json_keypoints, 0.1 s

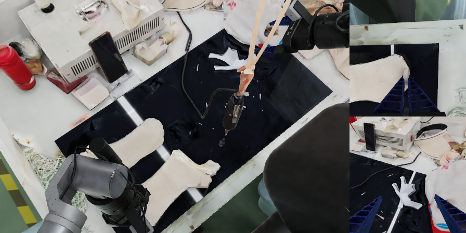R 439 -413 169, 76 32 -57, 38 -92 -2, 103. L 279 175 46, -32 -7 -95, 0 100 -7, 9. Camera 131 165 963, 31 -25 -92, -62 -79 0
{"right": {"points": [347.8, -451.8, 237.2, 415.2, -355.9, 170.3, 462.4, -469.9, 168.2]}, "left": {"points": [316.8, 183.3, 159.3, 278.9, 189.4, 44.7, 278.8, 160.6, 46.8]}}

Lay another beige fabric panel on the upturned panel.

{"left": {"points": [317.6, 169.8, 201.3, 282.5, 173.5, 86.2, 281.1, 153.7, 87.7]}}
